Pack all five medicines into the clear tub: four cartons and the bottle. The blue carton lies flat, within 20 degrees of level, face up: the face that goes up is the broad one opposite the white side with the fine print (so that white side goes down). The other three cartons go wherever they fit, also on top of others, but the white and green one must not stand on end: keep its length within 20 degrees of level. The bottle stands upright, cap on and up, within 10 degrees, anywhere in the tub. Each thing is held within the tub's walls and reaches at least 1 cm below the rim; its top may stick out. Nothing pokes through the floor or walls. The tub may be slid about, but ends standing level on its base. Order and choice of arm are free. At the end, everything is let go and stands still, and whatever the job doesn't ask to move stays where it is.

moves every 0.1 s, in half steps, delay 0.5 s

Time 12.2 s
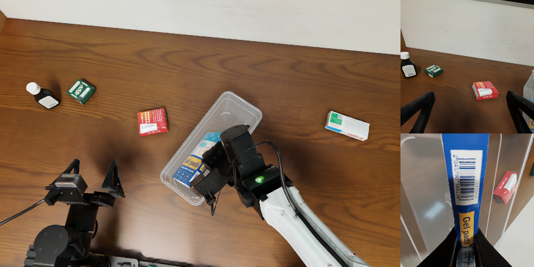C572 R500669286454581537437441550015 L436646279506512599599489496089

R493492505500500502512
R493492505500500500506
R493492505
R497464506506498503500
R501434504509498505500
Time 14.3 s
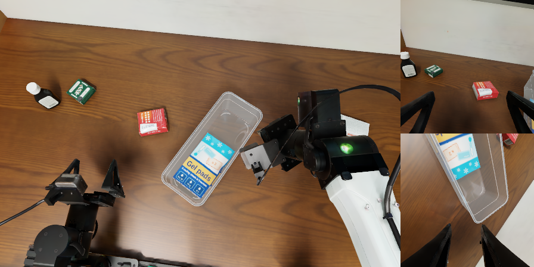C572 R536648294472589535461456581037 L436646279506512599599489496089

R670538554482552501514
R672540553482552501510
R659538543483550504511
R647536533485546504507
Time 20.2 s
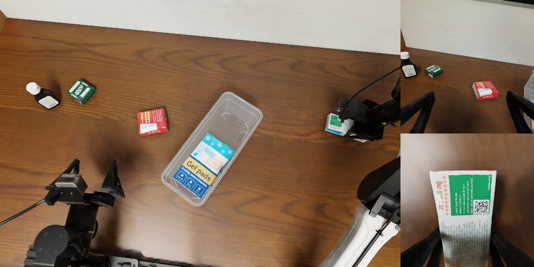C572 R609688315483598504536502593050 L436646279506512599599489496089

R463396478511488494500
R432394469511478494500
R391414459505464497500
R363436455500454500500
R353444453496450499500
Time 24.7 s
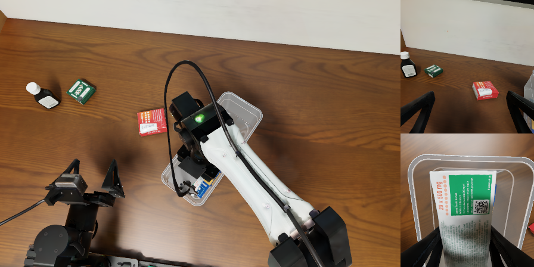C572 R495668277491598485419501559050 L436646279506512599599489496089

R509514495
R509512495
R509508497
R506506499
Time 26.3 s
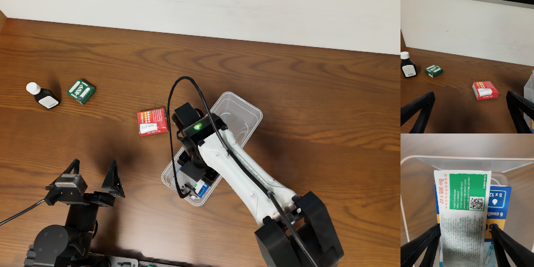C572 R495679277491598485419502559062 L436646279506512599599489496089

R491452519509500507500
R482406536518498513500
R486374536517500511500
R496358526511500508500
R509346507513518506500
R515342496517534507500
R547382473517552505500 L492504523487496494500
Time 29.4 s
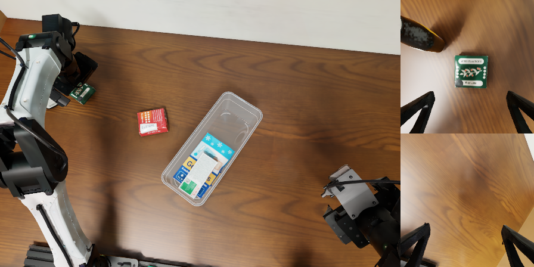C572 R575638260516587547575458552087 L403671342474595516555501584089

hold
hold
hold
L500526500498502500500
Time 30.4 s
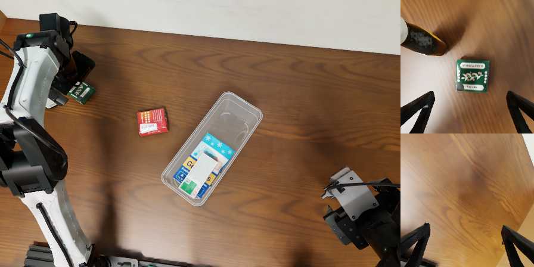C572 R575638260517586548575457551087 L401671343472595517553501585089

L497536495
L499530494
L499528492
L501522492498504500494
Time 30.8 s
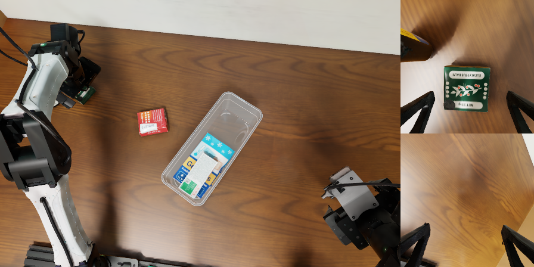C572 R575638260517586548575457551087 L400683345472595517554501584089

L501516492498504500494
L502514488496504499488
L502510490496504499488
L502510490496504499488
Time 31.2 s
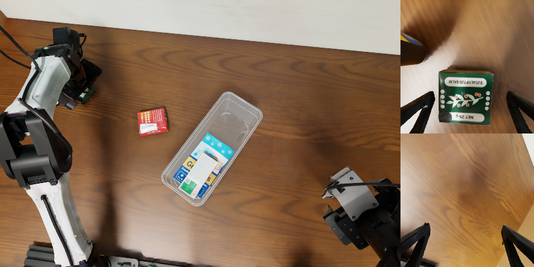C572 R575638260517586548575457551087 L400686346472595517554501584089

L501506492498502500488
L503502496500502500488
L502496500502500500488
L502496500502500500488
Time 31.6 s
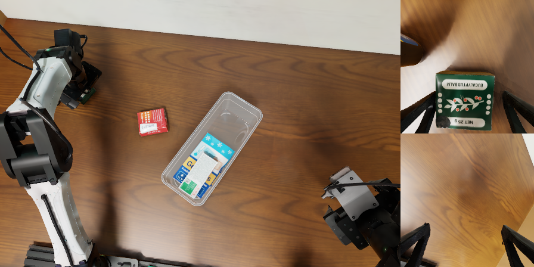C572 R575638260517586548575457551087 L400688346472594517554501584076

L502496500500500500494
L502496500500500500494
L502496500500500500494
L502496500500500500504
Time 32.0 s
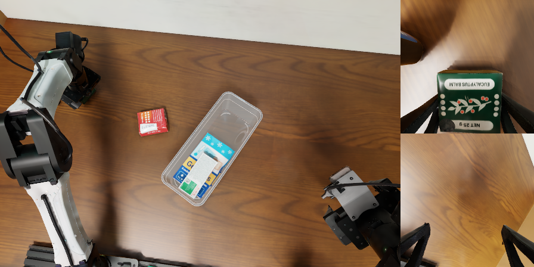C572 R575638260517586548575457551087 L400689345472595516555502584062

L502496500
L502496500
L502496500
L502496500
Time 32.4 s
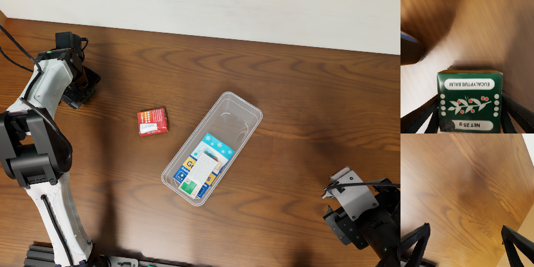C572 R575638260517586548575457551087 L400689345472595516555502584062

L502496500
L502496500
L502496500
L502496500
L500496502
L500496502
L501496504
L502496502
L499496504
L498496502
L499496504
L501496504
L499496504
L499496504
L499496504
L499496504
L499496504
L499496504
L499496504
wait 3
L499448508508502501500
L500394516516502502500
L532390491512516500500
L563398469508528499500
L606426443500544498500
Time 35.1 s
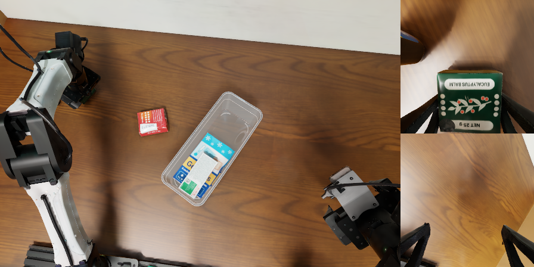C572 R575638260517586548575457551087 L400689345472595516555502583062

L641458437494556497500
L657470437492562497500
L655464437494564497500
L649456438498562498500
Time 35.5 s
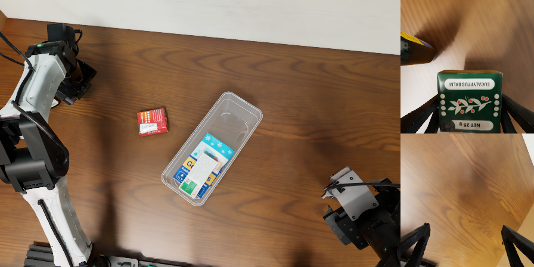C572 R575638260517586548575457551087 L400677344472594520557500582062

L647452438498562498500
L647454436498562500500
L648460432496562499500
L650456432496564499500
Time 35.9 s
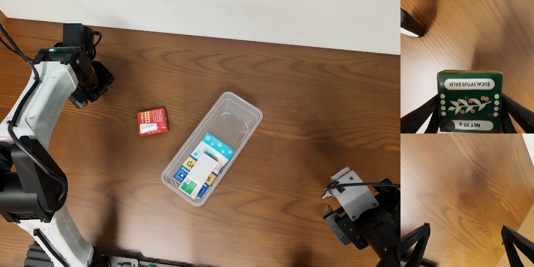C572 R575638260517586548575457551087 L422666335479594526577500564062

L650450434498564500500
L652470434494566501500
L657484437494568501500
L657516427491574503500
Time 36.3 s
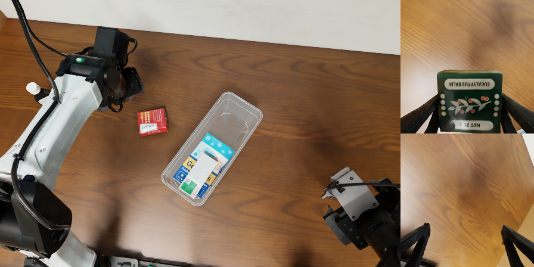C572 R575638260517586548575457551087 L447655327489593534594498535062

L654544420490578502500
L641560426491574503500
L629574435491570505500
L598580444491554507500
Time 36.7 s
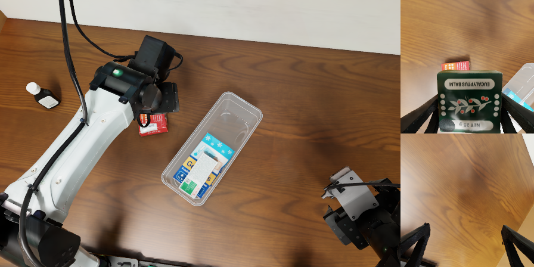C572 R575638260517586548575457551087 L472649316500594534600500501062

L574574453491544507500
L539558468491526507500
L517548478491516507500
L504546486491508507500
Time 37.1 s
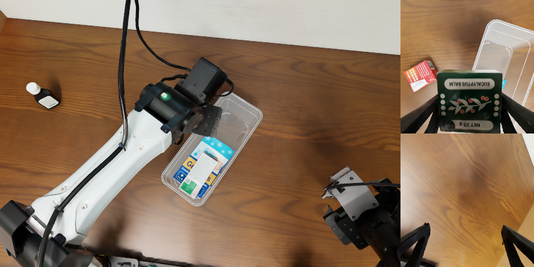C572 R575638260517586548575457551087 L497648306514593533593500463062

L502544488491506505500
L502544488491504505500
L502544486489504504500
L500540486491504505500
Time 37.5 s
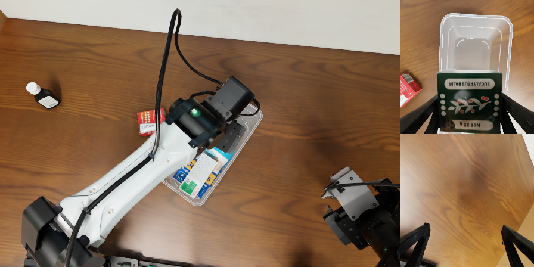C572 R575638260517586548575457551087 L508652301519593530583501445062

L502526490493502503500
L503510494
hold
hold
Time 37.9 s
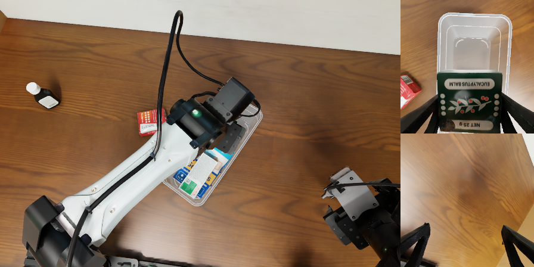C572 R575638260517586548575457551087 L509654301519594530583501444062

hold
hold
L497524495498500502500
L491550491495500505500
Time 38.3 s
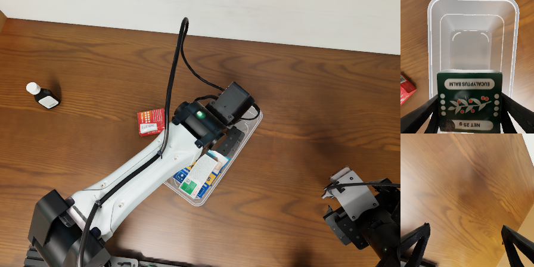C572 R575638260517586548575457551087 L509658299518595526582501442062

L492580489495502505500
L495594491
L499586494
L499574496498502502500
L502548500502500498500
L502532500
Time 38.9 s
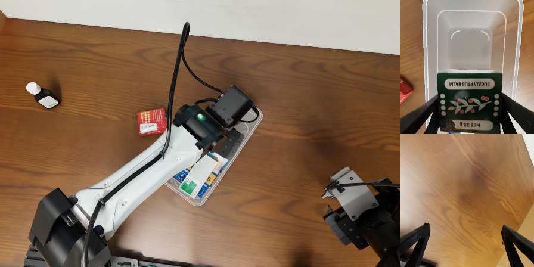C572 R575638260517586548575457551087 L509662299518595526582500442062

L498522498
L493524493
L491524491
L491524491
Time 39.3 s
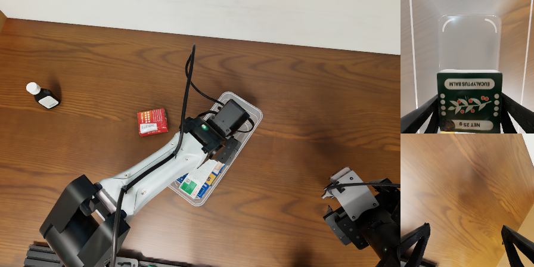C572 R575638260517586548575457551087 L509675299518595525581500442062

L491524491
L491524491
L491524491
L491524491
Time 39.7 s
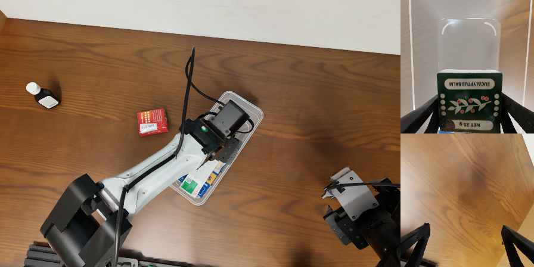C572 R575638260517586548575457551087 L510676300520594527581500442062

L493510493488500510500
L495496495481500515500
L495496493475500518500
L501494496478500515500
L502494498482500509500
L500494500483500507500
L498496498482500509500
L500498500485500508500
L501498504489500504500
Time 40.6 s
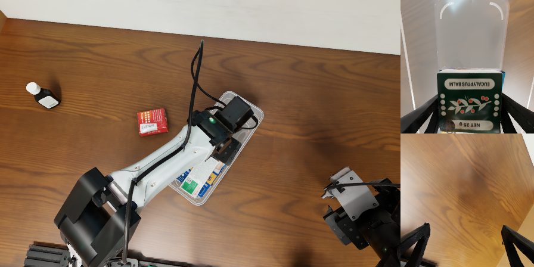C572 R575638260517586548575457551087 L508677297509598515581502442062

L503498507494498501500
L503498507
L503498509
L501496508
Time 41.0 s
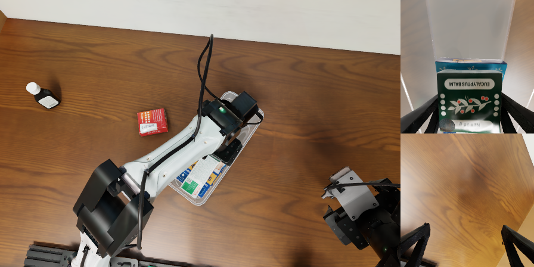C572 R575638260517586548575457551087 L507677294501600504581502441062

L501496508
L503496509
L501498506
L499498506
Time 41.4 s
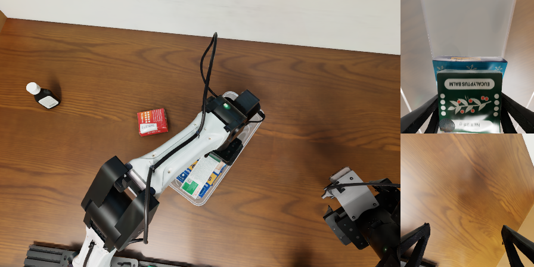C572 R575638260517586548575457551087 L507677294498600500580501440062

L497498506
L497498506
L497498504
L497498504
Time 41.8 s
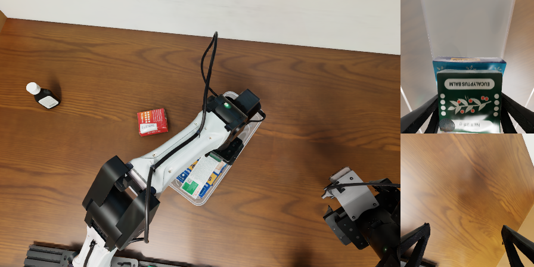C572 R575638260517586548575457551087 L508677294499600500580501440062

L498498502
L498498502
hold
hold
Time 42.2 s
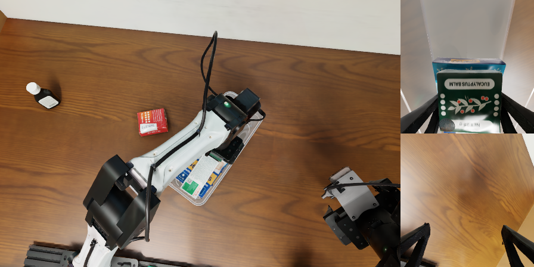C572 R575638260517586548575457551087 L508677294499600499581500441062

hold
hold
hold
L498498502500500500514
L500498502500500500509
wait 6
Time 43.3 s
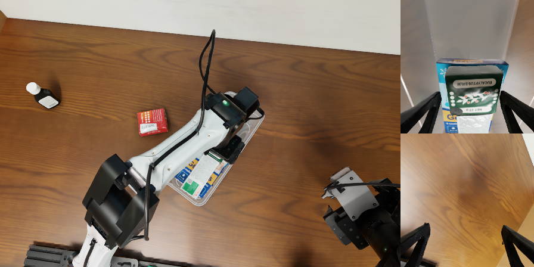C572 R575638260517586548575457551087 L507677295499600500581500441072

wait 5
L511462510505500495500
L523422522512500490500
L522396517512502490500
L513390506507504493500
L477376505509520495500
L452364513513538494500
L411396525510554498506
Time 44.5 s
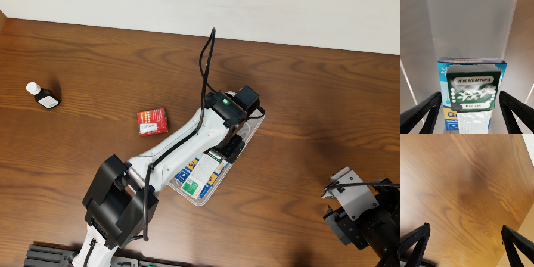C572 R575638260517586548575457551087 L508674296500600500581500441071

L378418546512562498506
L353454558508566501511
L342486555501570508508
L351546550492572511508
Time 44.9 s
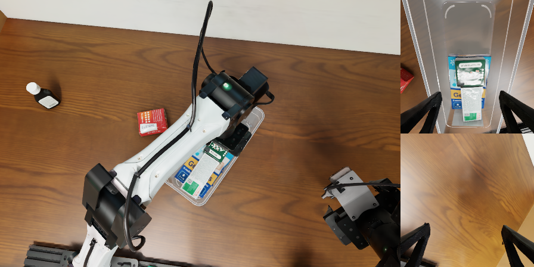C572 R575638260517586548575457551087 L508657296501600502578500438071

L362586544486572510505
L394604534489562506500
L417606526491554505500
L447592516491540503500
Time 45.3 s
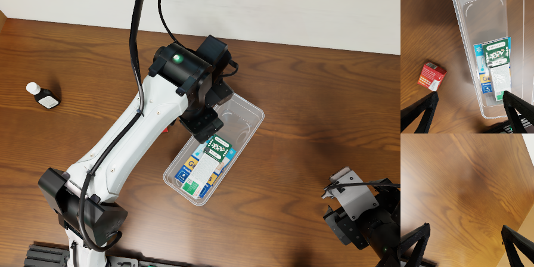C572 R575638260517586548575457551087 L489647305502600504561502420082

L460576510491530503500
L475548502494518501500
L484530496496512501500
L489520490496506501500
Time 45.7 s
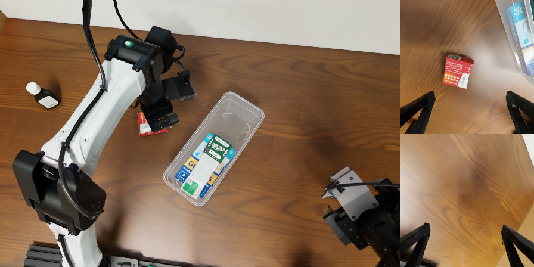C572 R575638260517586548575457551087 L468658314500600501536501407088

L491518491
L491518491
L491516491
L491512493
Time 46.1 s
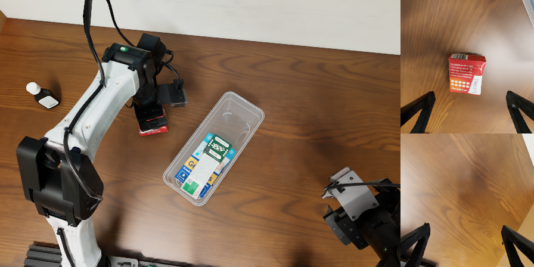C572 R575638260517586548575457551087 L463667318499600499523500403088

L494506497
L496502499
hold
hold
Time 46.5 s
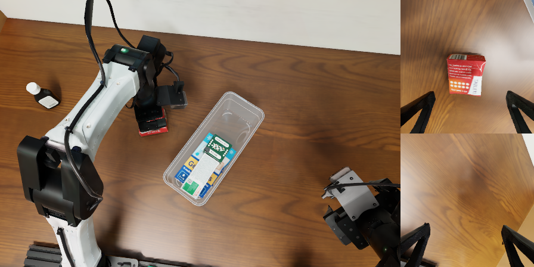C572 R575638260517586548575457551087 L462669317499600498521499402088

hold
hold
L490520500498502500500
L478544499496506501500
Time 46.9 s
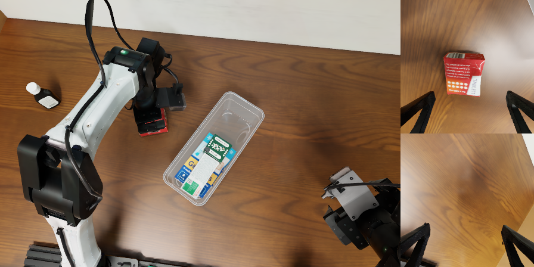C572 R575638260517586548575457551087 L462670316498600497521498402088

L476566498494504501500
L484578498494504501500
L494572497496504501500
L499560496
L500540498498502500500
L502530500
L500522498
